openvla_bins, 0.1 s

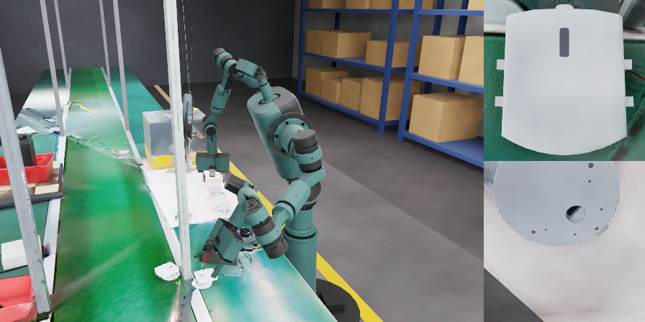R -132 88 2023, 1 80 60, -100 -3 5, 86. L -104 346 1399, -49 87 10, -38 -31 87, 86. Base. Head 6 63. Camera 860, 0 -94 -34

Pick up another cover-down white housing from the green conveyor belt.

128 128 128 128 128 128 255 126 131 129 128 127 129 255 128 128 128 128 128
